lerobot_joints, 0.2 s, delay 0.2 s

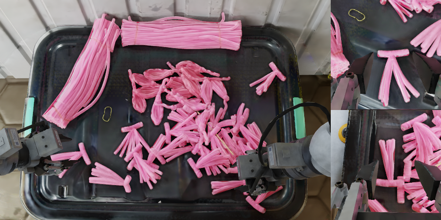R joints -60 45 -9 100 -16 -16 -58, 274 -112 68, -2 48 -88, 100 7 2, 50. L joints 74 -41 -16 -89 -3 4 51, 338 260 63, 23 -57 -79, -93 -37 -1, 54. Camera 95 48 1150, 30 0 -95, -1 -100 0
{"right_j1.pos": -59.6, "right_j2.pos": 45.0, "right_j3.pos": -9.0, "right_j4.pos": 100.4, "right_j5.pos": -15.7, "right_j6.pos": -16.5, "right_j7.pos": -58.3, "right_grip.pos": 51, "left_j1.pos": 74.4, "left_j2.pos": -41.0, "left_j3.pos": -15.7, "left_j4.pos": -89.2, "left_j5.pos": -3.2, "left_j6.pos": 4.2, "left_j7.pos": 50.7, "left_grip.pos": 55}

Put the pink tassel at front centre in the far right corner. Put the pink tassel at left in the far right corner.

{"right_j1.pos": -57.5, "right_j2.pos": 45.9, "right_j3.pos": -11.3, "right_j4.pos": 99.3, "right_j5.pos": -17.6, "right_j6.pos": -15.3, "right_j7.pos": -60.4, "right_grip.pos": 50, "left_j1.pos": 74.4, "left_j2.pos": -41.0, "left_j3.pos": -15.7, "left_j4.pos": -89.2, "left_j5.pos": -3.2, "left_j6.pos": 4.2, "left_j7.pos": 50.7, "left_grip.pos": 55}
